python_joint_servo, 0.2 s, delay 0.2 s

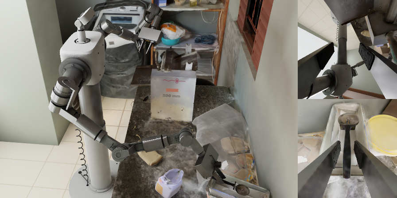R joints 155 -71 -117 -48 17 68 25, 802 -484 199, 64 -22 -74, -31 -95 1, 28. L joints -129 -44 95 -117 -121 118 -131, 300 411 464, -31 -63 -71, 88 -47 3, 55. Camera 537 -1562 1411, -8 82 -56, 99 10 0
right.servo_j([2.700, -1.231, -2.048, -0.844, 0.291, 1.183, 0.432])
right.gripper.move(0.028)
left.servo_j([-2.249, -0.770, 1.661, -2.036, -2.119, 2.055, -2.282])
left.gripper.move(0.055)

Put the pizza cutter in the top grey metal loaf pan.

right.servo_j([2.770, -1.283, -2.067, -0.548, 0.321, 0.990, 0.365])
right.gripper.move(0.014)
